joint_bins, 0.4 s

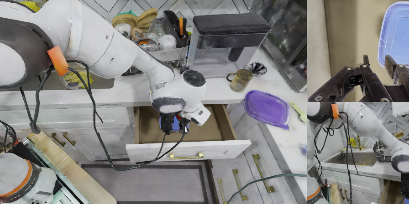R joints -14 33 -19 -110 22 143 4, 538 -335 -105, 6 2 -100, 78 62 6, 31. Camera 163 -448 569, 49 36 -79, 59 -81 0

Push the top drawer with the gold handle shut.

119 106 120 117 126 118 112 51
